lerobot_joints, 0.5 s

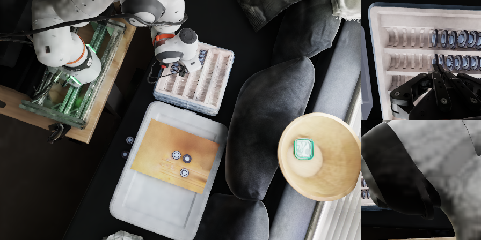R joints 29 50 -1 -134 -3 182 27, 378 210 -172, -3 -1 -100, -7 100 0, 5. Camera 553 -318 1200, -7 20 -98, 94 34 0
{"j1.pos": 29.1, "j2.pos": 49.9, "j3.pos": -0.9, "j4.pos": -133.5, "j5.pos": -2.7, "j6.pos": 181.8, "j7.pos": 26.7, "grip.pos": 6}

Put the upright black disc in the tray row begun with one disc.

{"j1.pos": 29.5, "j2.pos": 52.2, "j3.pos": -1.1, "j4.pos": -131.7, "j5.pos": -2.4, "j6.pos": 183.4, "j7.pos": 28.2, "grip.pos": 0}
